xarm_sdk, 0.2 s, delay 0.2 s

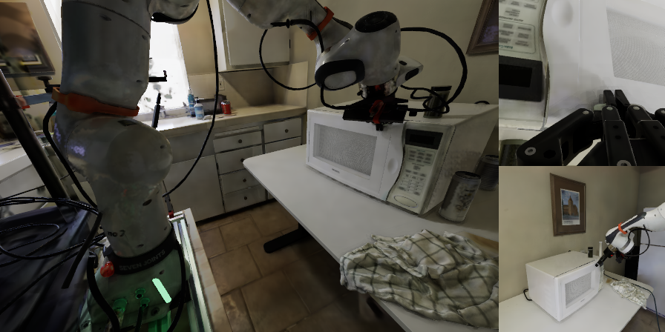R 734 2 288, 60 21 -77, -35 94 -1, 2. Camera 95 -384 468, 35 84 -41, 90 -42 -9
arm.set_servo_cartesian([734.4, 2.1, 287.6, -179.2, 39.8, -159.3])
arm.set_gripper_position(21)

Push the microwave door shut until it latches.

arm.set_servo_cartesian([682.4, -2.6, 310.9, -179.4, 39.7, -160.7])
arm.set_gripper_position(614)
